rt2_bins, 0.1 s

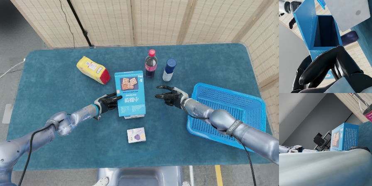R 494 -100 184, 35 92 16, 64 -11 -76, 105, tips -19 68 139, -24 159 138, -30 78 91, -45 81 82, -56 79 62. L 506 78 99, 47 -86 22, 55 9 -83, 51, tips 10 88 122, 29 132 141, 27 78 85, 41 83 72, 58 79 64. Camera 235 -29 875, 35 2 -94, 1 -100 -2

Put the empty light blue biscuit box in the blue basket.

0 131 133 127 135 134 127 0 128 128 128 128 128 128 128 128 128 128 128 128 128 128 128 125 127 139 126 129 123 253 128 128 128 128 128 128 128 128 128 128 128 128 128 128 128
